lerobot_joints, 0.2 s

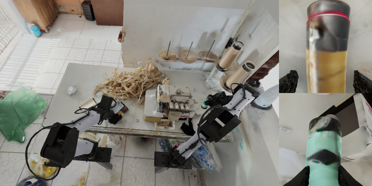R joints -47 109 98 -81 -35 87, 312 -416 160, 39 42 -82, -71 70 2, 28. L joints -16 72 27 -18 12 22, 242 123 21, 36 -32 -87, -66 -75 0, 68. Camera -138 -25 926, 53 1 -85, 7 -100 3
{"right_j1.pos": -46.5, "right_j2.pos": 109.4, "right_j3.pos": 97.8, "right_j4.pos": -81.1, "right_j5.pos": -34.8, "right_j6.pos": 86.7, "right_grip.pos": 30, "left_j1.pos": -16.0, "left_j2.pos": 71.9, "left_j3.pos": 27.4, "left_j4.pos": -18.5, "left_j5.pos": 11.6, "left_j6.pos": 21.8, "left_grip.pos": 72}

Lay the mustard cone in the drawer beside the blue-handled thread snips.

{"right_j1.pos": -46.5, "right_j2.pos": 109.4, "right_j3.pos": 97.8, "right_j4.pos": -81.1, "right_j5.pos": -34.8, "right_j6.pos": 86.7, "right_grip.pos": 0, "left_j1.pos": -16.0, "left_j2.pos": 71.9, "left_j3.pos": 27.4, "left_j4.pos": -18.4, "left_j5.pos": 11.6, "left_j6.pos": 21.7, "left_grip.pos": 73}
